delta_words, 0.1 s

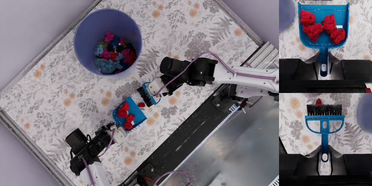R 104 849 71, -48 83 -28, -53 -3 84, 18. L -110 862 -105, 55 65 53, 61 12 -78, 21. Camera 970, 0 100 4, 100 0 0

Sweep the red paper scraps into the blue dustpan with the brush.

R right 9 down 8 away 2 tipnear 1 ccw 1 tipright 1 close 18 L right 13 up 13 away 1 tipaway 1 ccw 1 tipright 5 close 21
